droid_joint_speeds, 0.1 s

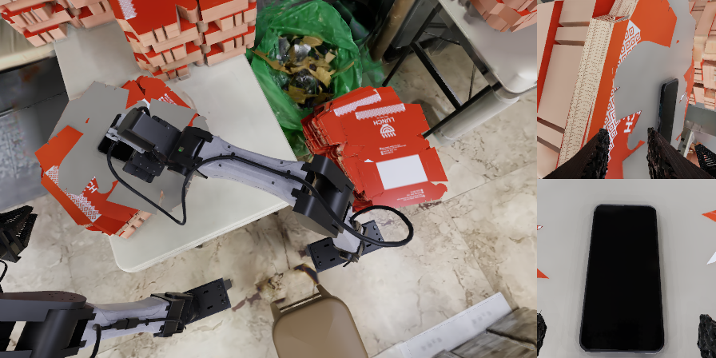R joints 47 116 101 -28 0 -1, 383 184 349, 50 54 -68, 74 -68 1, 93. L joints 57 110 94 -70 55 0, 320 464 346, 70 -42 -58, 45 -37 81, 26. Camera 42 -11 984, 25 -9 -96, -34 -94 0

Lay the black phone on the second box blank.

[-0.01, 0.02, 0.01, -0.01, 0.00, 0.00, 0.00, 0.00, 0.00, 0.00, 0.00, 0.00, 0.00, 0.72]
